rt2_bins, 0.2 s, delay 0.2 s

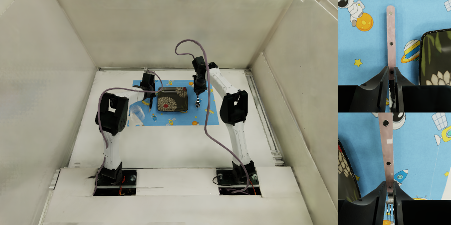R 499 -148 60, 33 -2 -94, -3 -100 1, 11. L 512 152 32, 70 -6 -71, -5 -100 3, 11. Camera -111 43 853, 50 -1 -86, -1 -100 0

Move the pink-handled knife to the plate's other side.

0 128 128 119 128 127 128 255 127 128 128 128 127 128 174
